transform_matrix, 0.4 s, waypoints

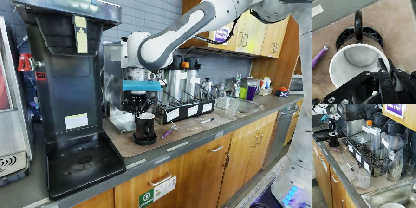R 510 316 257, 0 0 -100, 45 89 0, 7. Camera -17 631 504, 75 -60 -27, -61 -79 5
matrix: -0.894 0.449 0.000 0.510 0.449 0.894 0.002 0.316 0.001 0.002 -1.000 0.257; gripper: 0.007

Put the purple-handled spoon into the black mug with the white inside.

matrix: -0.894 0.447 -0.005 0.502 0.447 0.894 0.005 0.308 0.007 0.002 -1.000 0.301; gripper: 0.026
